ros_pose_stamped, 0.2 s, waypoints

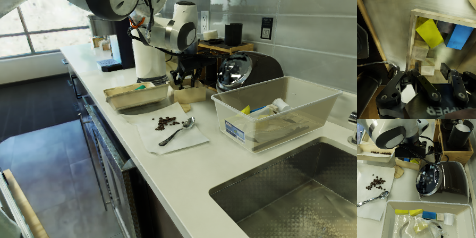R 784 239 35, 18 22 -96, -93 36 -10, 54. Camera 79 -440 377, 61 65 -45, 70 -71 -6
pose: {position: {x: 0.7838, y: 0.2389, z: 0.0352}, orientation: {x: -0.564, y: 0.813, z: 0.037, w: 0.139}}
gripper: {position: 0.0540}

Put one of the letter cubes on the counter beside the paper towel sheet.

pose: {position: {x: 0.7838, y: 0.2391, z: 0.0353}, orientation: {x: -0.564, y: 0.813, z: 0.037, w: 0.139}}
gripper: {position: 0.0142}
